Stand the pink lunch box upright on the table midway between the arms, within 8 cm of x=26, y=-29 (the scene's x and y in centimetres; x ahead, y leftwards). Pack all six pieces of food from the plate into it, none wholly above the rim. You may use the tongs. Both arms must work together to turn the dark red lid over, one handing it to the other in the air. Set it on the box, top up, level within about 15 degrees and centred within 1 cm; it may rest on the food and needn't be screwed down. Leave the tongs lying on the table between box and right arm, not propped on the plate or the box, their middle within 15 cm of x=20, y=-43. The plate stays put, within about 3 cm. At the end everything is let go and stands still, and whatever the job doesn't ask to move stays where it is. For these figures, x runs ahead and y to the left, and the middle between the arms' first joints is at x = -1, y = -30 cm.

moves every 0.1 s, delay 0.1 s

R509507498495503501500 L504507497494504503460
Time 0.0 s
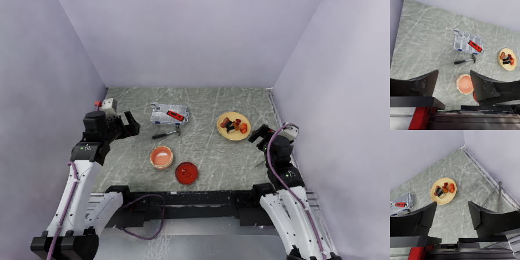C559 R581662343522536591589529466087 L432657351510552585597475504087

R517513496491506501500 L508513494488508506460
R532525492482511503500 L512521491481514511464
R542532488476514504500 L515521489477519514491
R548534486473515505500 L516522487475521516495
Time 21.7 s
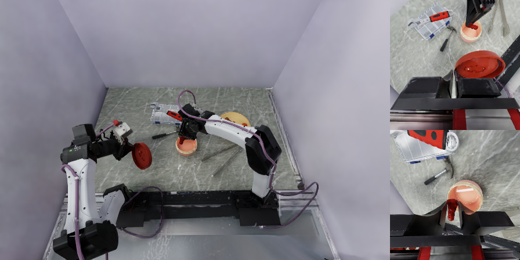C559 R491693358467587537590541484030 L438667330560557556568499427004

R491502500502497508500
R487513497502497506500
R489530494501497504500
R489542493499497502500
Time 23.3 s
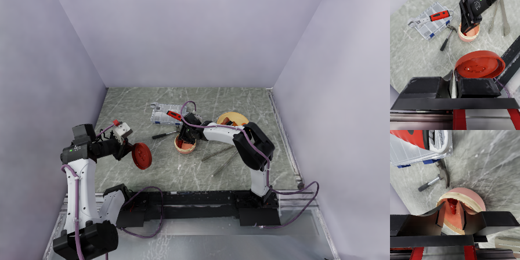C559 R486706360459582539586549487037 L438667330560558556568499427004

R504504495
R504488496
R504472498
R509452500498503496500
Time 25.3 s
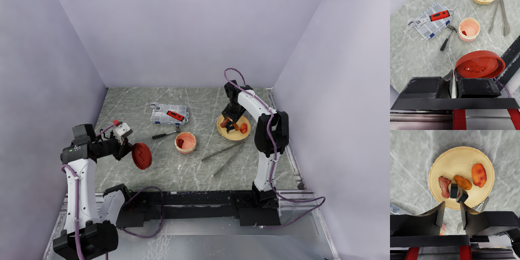C559 R554694385517596523577502436041 L438667330560558556568499427004

R508491502501499496500
R506491502501499496500
R506491503501499496500
R505491503501499497500
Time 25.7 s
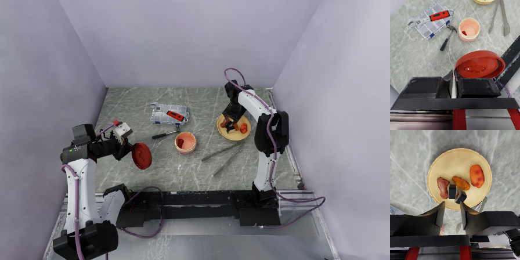C559 R555693385518596522577500436041 L438667330560558556568499427004

R504492504
R502497502
hold
hold
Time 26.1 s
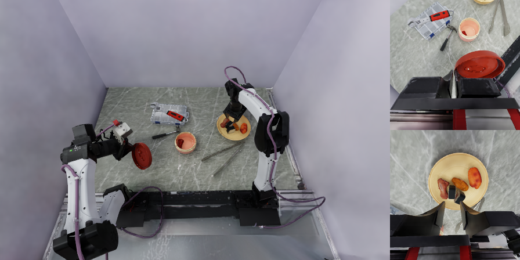C559 R556691386520595523578499437041 L438667330560558556568499427004

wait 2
R498506504500505500500
R496513509500510500500
R496513508500509500500
R497512504500508500500
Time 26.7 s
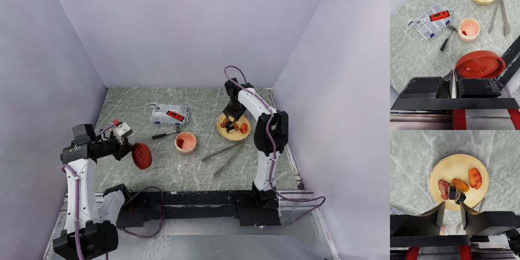C559 R556692387521595523576499435041 L438667330560558556568499427004

R501517503500506500500
R505523505501504501500
R506530507501504501500
R506536506
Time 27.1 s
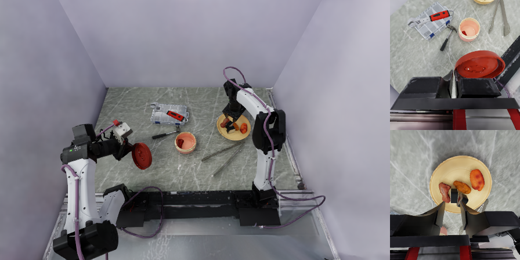C559 R556695389522595523574499433041 L438667330560558556568499427004

R505529504
R503520503
R501511502
R500509501
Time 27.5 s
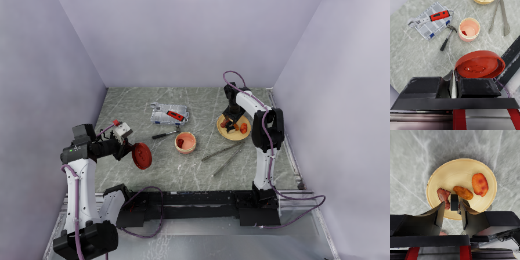C559 R558701390522595522573499431041 L438667330560558556568499427004

R501509499499501500495
R501508498499501500495
R501507498499501500490
R501505498499501500490
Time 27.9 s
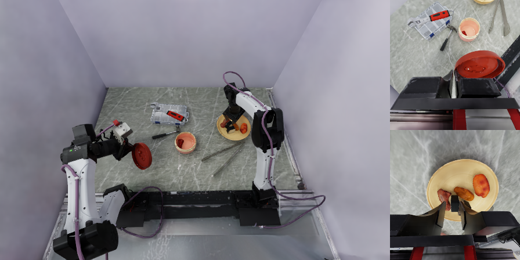C559 R558703390522595522573499431035 L438667330560558556568499427004

R500503499499501500490
R500500501500501501490
R499499501500501501490
R499498501501500501490
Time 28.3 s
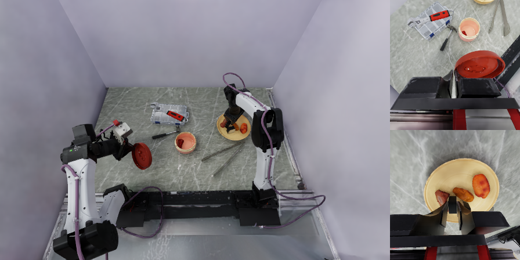C559 R558704390523595521572498431024 L438667330560558556568499427004

R499498501501500501490
R499498501500500500495
R499498500500500500495
R499483500500500500495
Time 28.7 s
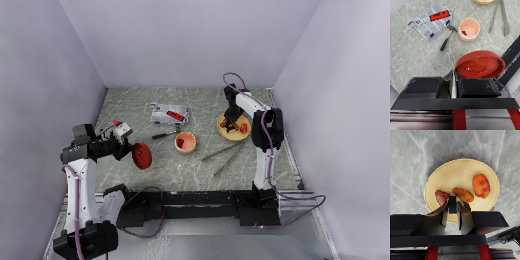C559 R558704390523595521572498431023 L438667330560558556568499427004

R499467500500499500505
R491448497500486500500
R484435493501472501500
R472443483500459500500
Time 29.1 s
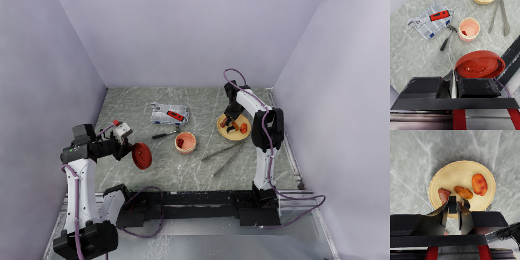C559 R558698391522595523574499433023 L438667330560558556568499427004

R462450475500450500500
R449459471501445501500
R443470468501443501500
R442480466500442501500
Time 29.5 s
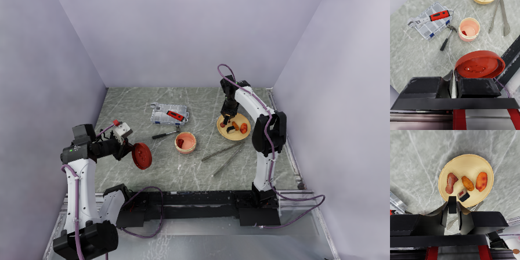C559 R547687386511595528594499467023 L438667330560558556568499427004

R442485468501442501500
R441485471502442502500
R441484471503442503500
R440483471504442504500
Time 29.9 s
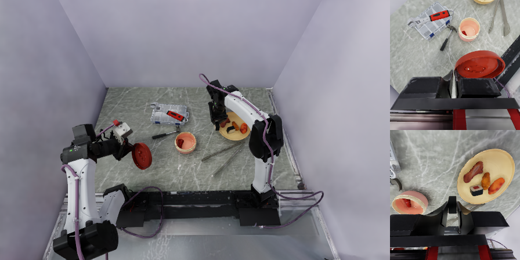C559 R531687376497597525598499519023 L438667330560558556568499427004

R440484471504443504500
R440485471504443505500
R439486471504443505500
R438486473504442505500
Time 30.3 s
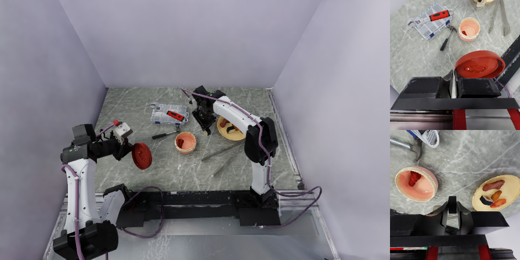C559 R515687366484597519577500564023 L438667330560558556568499427004

R437489474503442505500
R445495475501448503500
R455500475499454502500
R473499481498468501500
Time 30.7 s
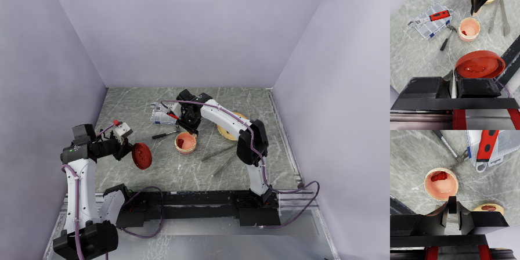C559 R497685359473596509532500595023 L438667330560558556568499427004

R485495487499480502500
R493492492499488502500
R495492494500492503500
R494491495499493503500
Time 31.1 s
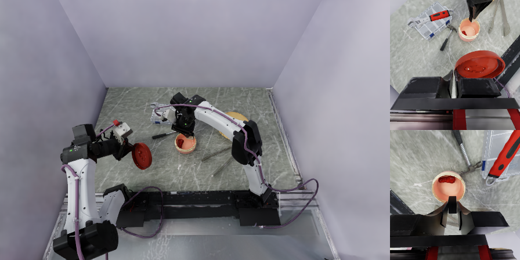C559 R494686356473596505520501598023 L438667330560558556568499427004

R494491495499494503500
R494492496500495503500
R495494497500497502500
R498497497
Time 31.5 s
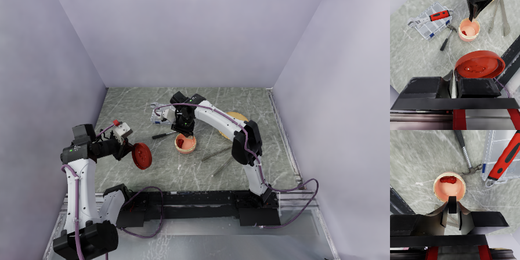C559 R493685356471596503515501599023 L438667330560558556568499427004

R500498499
R500498500
R499498500
R499498500
R500498500
R500498500
R500498500
R500498500
hold
R500498500
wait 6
R495501503
R489503505
R489503505
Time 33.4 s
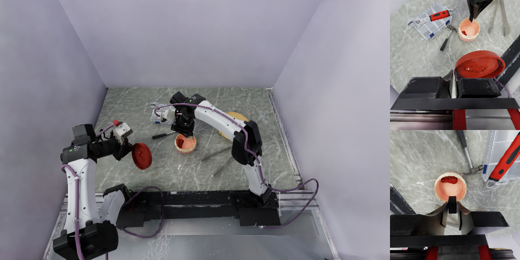C559 R493684355470595502514502599023 L438667330560558556568499427004

R492506505
R500528503498501497500
R504545504497501496500
R506559505497501496500
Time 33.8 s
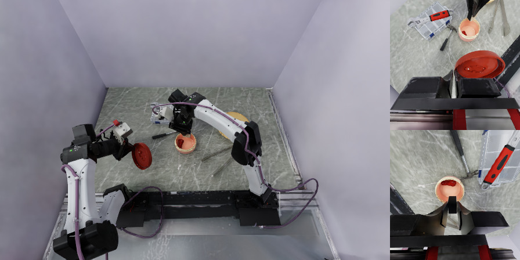C559 R490682356467594505514500599023 L438667330560558556568499427004

R507563506497501497500
R502554508
R500545510
R499533510
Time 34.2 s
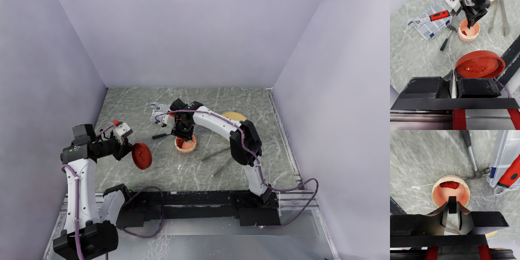C559 R492695355470595502514502599023 L438667330560558556568499427004

R500528508
R502524506
R504524504498501497500
R505524503497501497514
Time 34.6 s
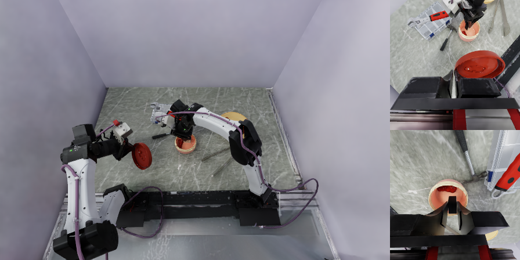C559 R490697357467594505514499599023 L438667330560558556568499427004

R506525502497501496507
R506523501497500496505
R506518500497500497500
R503508499
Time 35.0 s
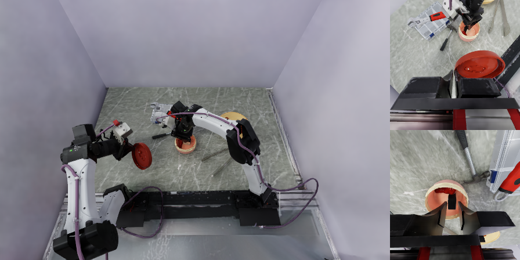C559 R492703357470595503515502599030 L438667330560558556568499427004

hold
R498496501
R499482500
R499469500
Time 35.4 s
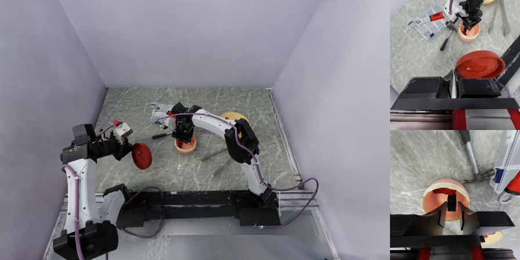C559 R492704357471596502515502599030 L438667330560558556568499427004

R510453503501495501512
R520439507501492501512
R544446511500487501509
R564453513500484501500
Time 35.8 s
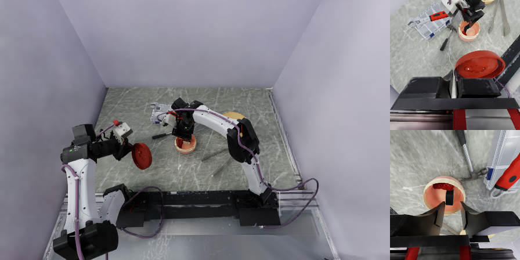C559 R494697360471596501511502599042 L438667330560558556568499427004

R576462514500481502500
R580471512500479501500
R578482508499477501500
R574491506498476501500
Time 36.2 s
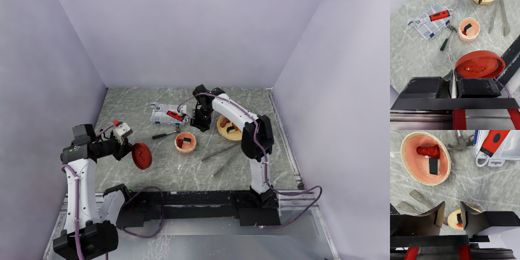C559 R517688369471596499500501600042 L438667330560558556568499427004

R573497505498476501500
R572499506498476502500
R569501506498476502500
R567504506498476502500
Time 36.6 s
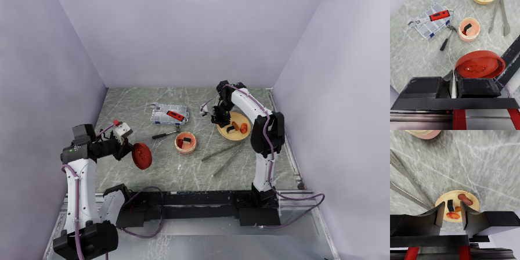C559 R545690377472596494482500598042 L438667330560558556568499427004

R554505503497479502500
R541507501496481502500
R520502498496486502500
R505497494497490502500
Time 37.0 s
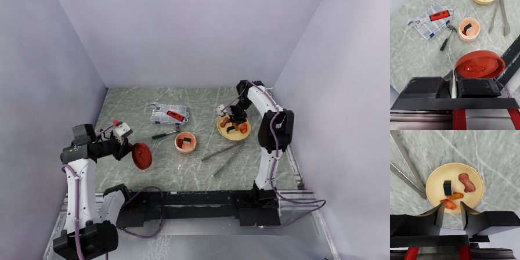C559 R562693381472596490470501595042 L438667330560558556568499427004

R497494492497493502500
R495493491496496502500
R495493491496497501500
R495493491496498501500
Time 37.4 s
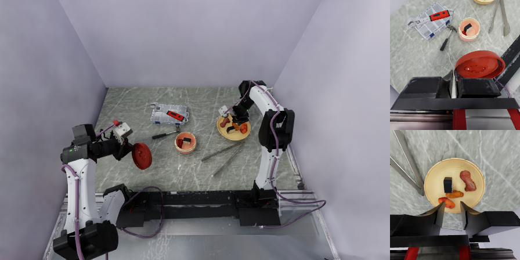C559 R563693381472595489464500593042 L438667330560558556568499427004

R495495492496499501500
R496498492496499501500
R496500494
R498501497
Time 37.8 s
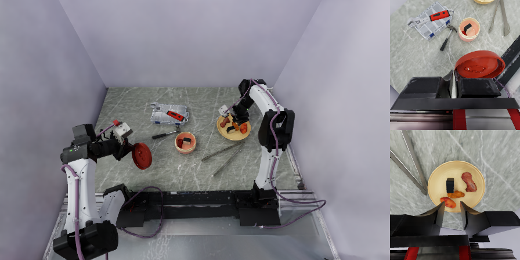C559 R563691379472595486462502593042 L438667330560558556568499427004

hold
hold
hold
hold
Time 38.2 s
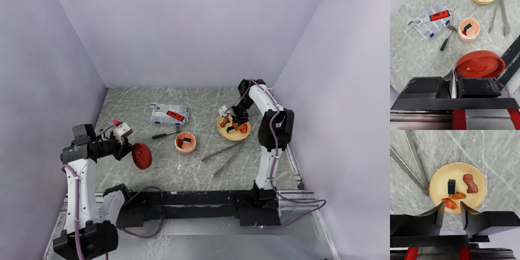C559 R562691378472595485462504592042 L438667330560558556568499427004

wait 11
R496506497501501500500
R492511492501502500500
R492511491
R494505491
R493505496502502500500
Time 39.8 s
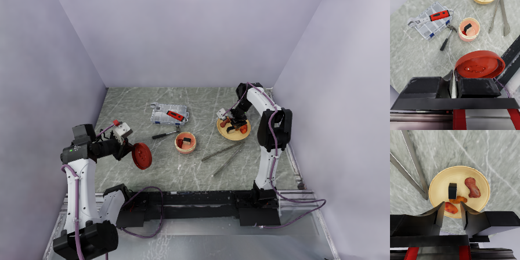C559 R561696377472594483461505592042 L438668330560558556568499427004

R492513495502503501500
R491519492501503500500
R490518493502502501500
R492508497503502501500
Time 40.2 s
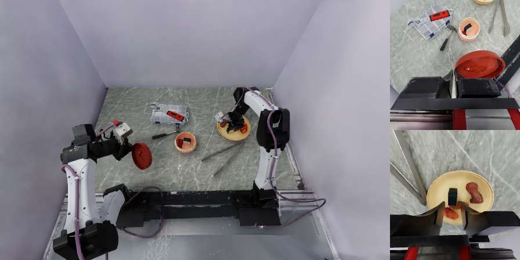C559 R559702376472594483461506592042 L438668330560558556568499427004

R495500499503503501500
R498495499502503501500
R499494497501503500500
R499494495501502500495
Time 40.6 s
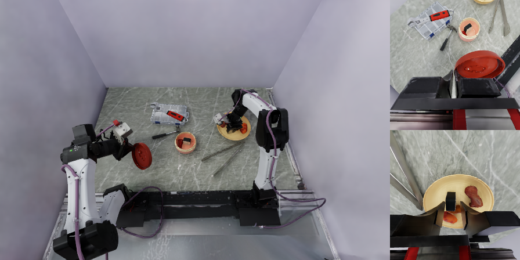C559 R557705377472595485462503592042 L438668330560558556568499427004

R499494495501502500495
R499494495501502500490
R499492497501501500490
R499494500501501500490
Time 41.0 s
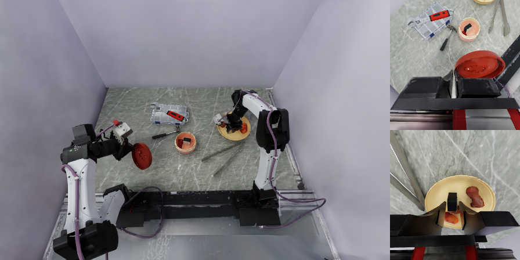C559 R557704375471595486463503593031 L438668330560558556568499427004

R500498500500500500490
R500501499499500500490
R500502499499500500490
R501502499499500500490
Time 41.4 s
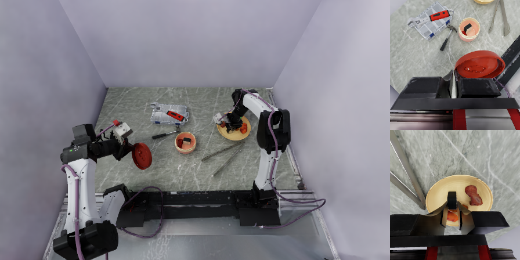C559 R557703376471595487464502593024 L438668330560558556568499427004

R501502499499500500495
R500502499499500500495
R500488499499500500495
R500474499499500500505
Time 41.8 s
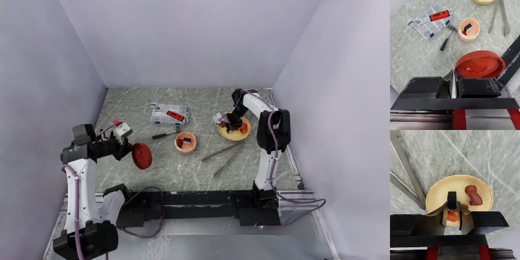C559 R557703376471595487464502593023 L438668330560558556568499427004

R495455497499503500500
R489439496500505500500
R469443485499510500500
R452452474498514500500
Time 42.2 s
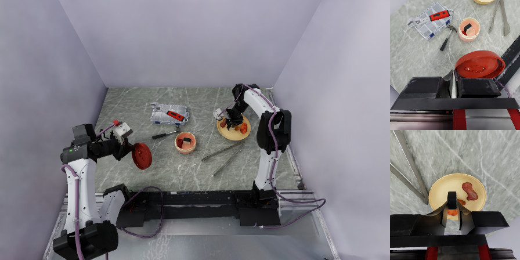C559 R555693377471595488466502594024 L438668330560558556568499427004

R436468465496517500500
R430480464496519500500
R430490467496522500500
R431496471497524500500
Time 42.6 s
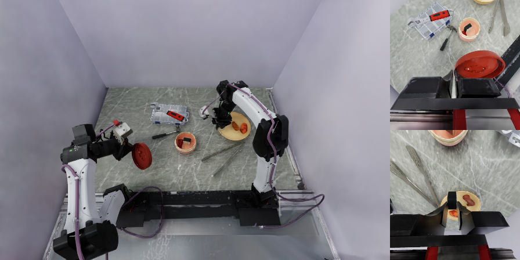C559 R535683366471595488475504597024 L438668330560558556568499427004

R431499475499525500500
R430499478501525500500
R430501481502525500500
R431503484502525500500
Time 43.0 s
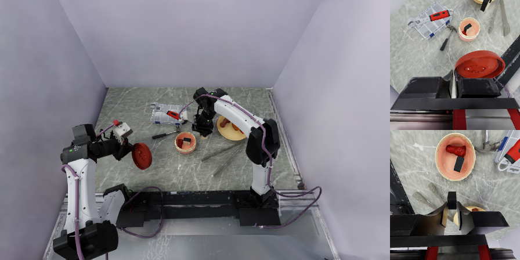C559 R513683353470595488491509599024 L438668330560558556568499427004

R440504493503523500500
R448506500503521500500
R468507508503516499500
R483505514504512500500
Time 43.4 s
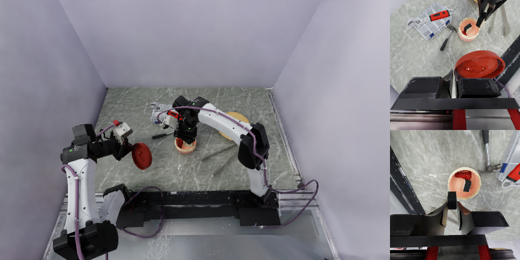C559 R495683344470595492506511599024 L438668330560558556568499427004

R492503517505508500500
R495502517505505500500
R495502517505503501500
R494502517505503501500
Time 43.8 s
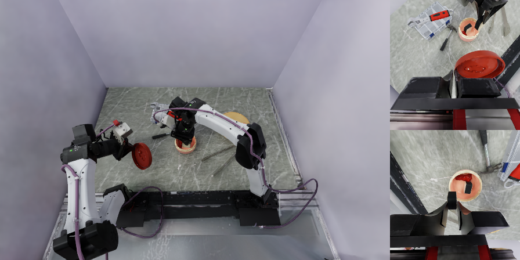C559 R493683344470595493513511599024 L438668330560558556568499427004

R495502515505502501500
R497503512504502500500
R499502507
R500501503
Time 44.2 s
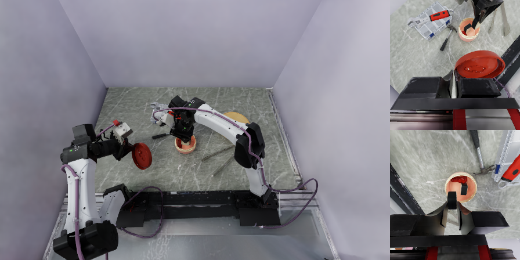C559 R492684348470595498515507599024 L438668330560558556568499427004

R500499501
hold
hold
hold
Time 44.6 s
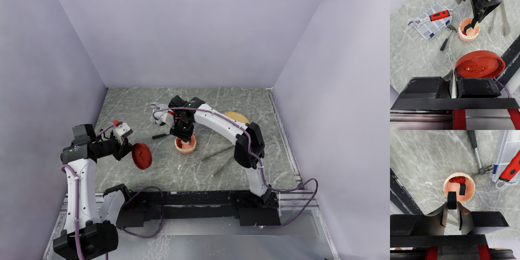C559 R492684349469595499515506599024 L438668330560558556568499427004

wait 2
R503509499502499500500
R505517500505499499500
R507530499505499499500
R509534498504499499500
R504527500505499502500
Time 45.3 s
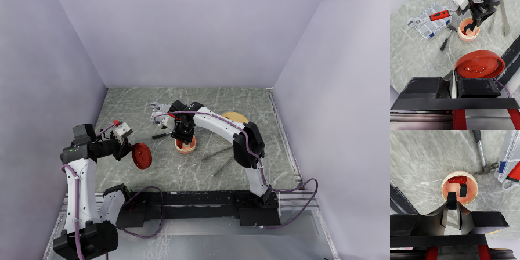C559 R494692348473596498516506599024 L438668330560558556568499427004

R500520502506499505500
R499514502506499505500
R499510502505499504500
R498500502504498504500
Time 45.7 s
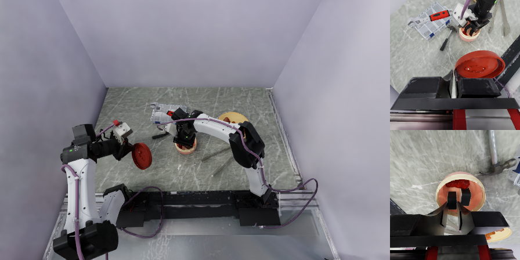C559 R495702348473596500516505599024 L438668330560558556568499427004

R499499502504498503500
R500499500503498502500
R502499498
R503499498502499501514
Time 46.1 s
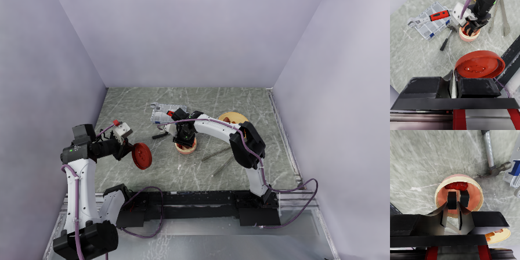C559 R494702348471596502516503599024 L438668330560558556568499427004

R503499498502499501507
R503499498502499500505
R501494500
R500493500
